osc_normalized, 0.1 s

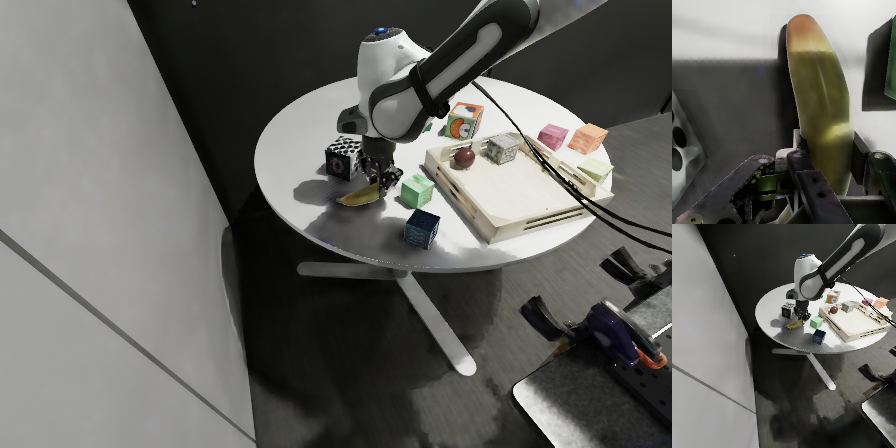R 667 208 22, -1 0 -100, -98 -18 1, 32. Camera 146 532 534, 65 -26 -71, -43 -90 -7

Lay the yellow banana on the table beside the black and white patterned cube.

[0.000, 0.000, 0.000, 0.000, 0.000, 0.000, 1.00]
